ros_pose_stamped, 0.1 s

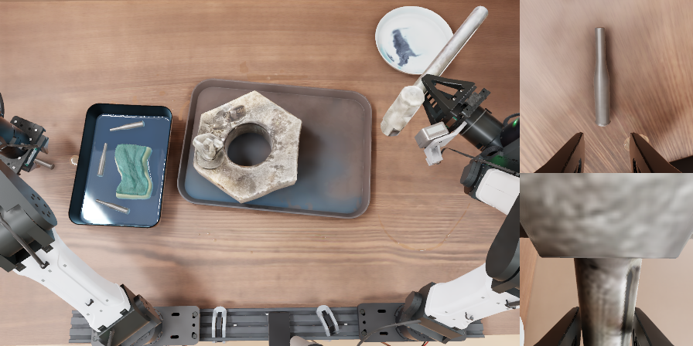R 404 -265 218, 71 70 1, -1 0 100, 31. L 335 491 53, 4 -2 -100, 91 -40 4, 29. Camera 28 40 913, 30 -1 -95, -2 -100 1
right_pose: {position: {x: 0.4041, y: -0.2648, z: 0.2177}, orientation: {x: 0.269, y: 0.650, z: 0.654, w: 0.277}}
right_gripper: {position: 0.0306}
left_pose: {position: {x: 0.3355, y: 0.4911, z: 0.0530}, orientation: {x: 0.837, y: 0.546, z: 0.011, w: 0.016}}
left_gripper: {position: 0.0289}

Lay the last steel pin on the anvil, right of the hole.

right_pose: {position: {x: 0.4041, y: -0.2648, z: 0.2179}, orientation: {x: 0.268, y: 0.650, z: 0.655, w: 0.277}}
right_gripper: {position: 0.0000}
left_pose: {position: {x: 0.3337, y: 0.4919, z: 0.0511}, orientation: {x: 0.837, y: 0.547, z: 0.004, w: 0.014}}
left_gripper: {position: 0.0298}
